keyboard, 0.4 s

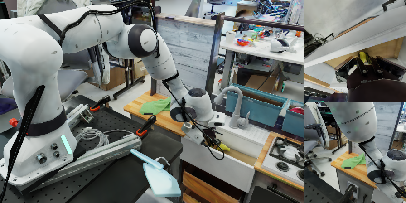R 295 799 849, 32 94 5, -45 11 88, 24. Camera 722, 0 53 85, 100 0 0

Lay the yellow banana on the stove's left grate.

> x23
